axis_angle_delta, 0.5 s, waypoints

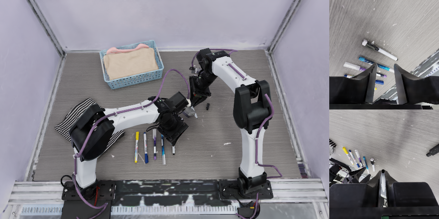R 349 -115 95, -8 41 -91, 10 -90 -42, 8. L 201 -20 52, -1 -31 -95, -75 -62 21, 40. Camera -159 -9 949, 49 1 -87, 0 -100 -2

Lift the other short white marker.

right position: -1.2 1.9 1.6; rotation: 0.99 0.09 -0.10 3.7; gripper: 0.0
left position: 3.1 -1.0 2.5; rotation: -0.43 -0.47 -0.77 29.6; gripper: 4.0
